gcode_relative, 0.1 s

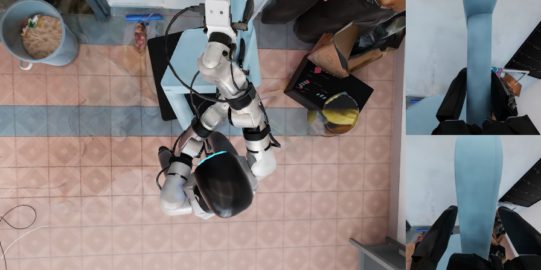R 412 -191 1187, 73 -65 -22, -55 -74 38, 72. L 341 -204 1033, 84 -54 -1, -50 -79 36, 26. Camera 214 33 1801, -8 -6 -99, -41 -91 9

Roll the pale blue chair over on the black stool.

T1 G91 G1 X0.0 Y0.0 Z0.0 A0.0 B0.2 C0.0 S83.2
T2 G91 G1 X0.0 Y0.0 Z0.0 A0.0 B0.0 C0.0 S0.0
